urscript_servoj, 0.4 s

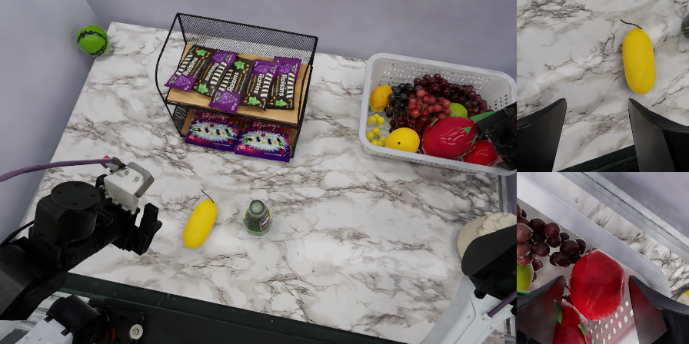R joints -14 142 139 -62 19 37, 521 -489 94, 28 -41 -87, -84 -55 -1, 68. L joints -23 48 42 -39 -1 -1, 226 220 152, 65 -25 -72, -35 -94 0, 66. Camera 134 -29 779, 32 7 -94, 18 -98 -1
servoj([-0.2517, 2.4805, 2.4237, -1.0829, 0.3268, 0.6386]) # right
rq_move(53) # right
servoj([-0.3995, 0.8428, 0.7362, -0.6820, -0.0111, -0.0130]) # left
rq_move(58) # left

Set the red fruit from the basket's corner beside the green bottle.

servoj([-0.2422, 2.4814, 2.4044, -1.0761, 0.3486, 0.6297]) # right
rq_move(150) # right
